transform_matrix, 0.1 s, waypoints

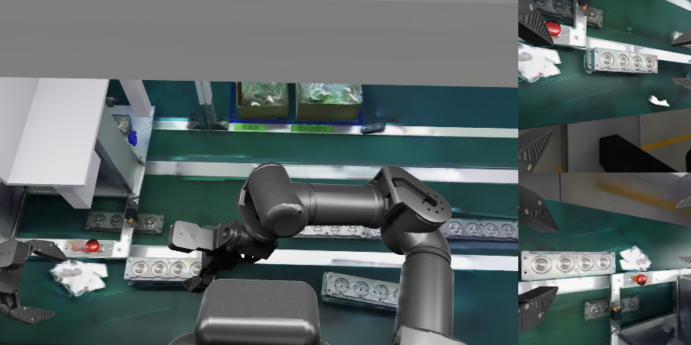R 251 154 167, -2 53 -85, 100 0 -2, 78. L 190 422 169, 0 -50 -87, -100 0 0, 108. Camera -7 -16 1155, 45 2 -90, 4 -100 -1
right matrix: 0.007 1.000 -0.015 0.251 0.846 0.002 0.534 0.154 0.534 -0.017 -0.845 0.167; gripper: 0.078
left matrix: 0.002 -1.000 -0.002 0.190 -0.867 -0.001 -0.499 0.422 0.499 0.002 -0.867 0.169; gripper: 0.108

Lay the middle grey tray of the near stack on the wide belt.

right matrix: -0.001 1.000 0.001 0.253 0.854 0.001 0.521 0.185 0.521 0.002 -0.854 0.134
left matrix: 0.000 -1.000 -0.002 0.191 -0.867 0.001 -0.498 0.423 0.498 0.002 -0.867 0.169
